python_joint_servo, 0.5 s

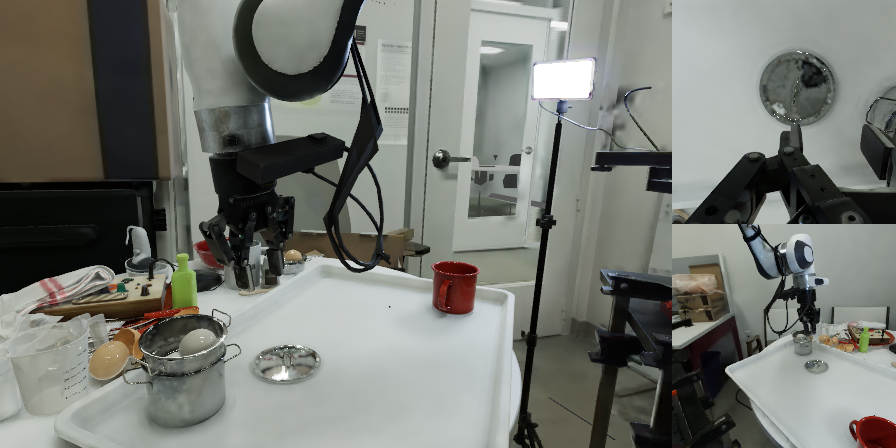R joints 1 40 7 -102 -21 136 38, 633 54 151, -6 -15 -99, 26 95 -16, 48. Camera 345 485 323, 38 -90 -20, -92 -39 1
arm.servo_j([0.010, 0.703, 0.120, -1.776, -0.364, 2.375, 0.660])
arm.gripper.move(0.048)

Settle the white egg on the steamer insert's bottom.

arm.servo_j([0.194, 0.831, 0.085, -1.527, -0.468, 2.168, 0.711])
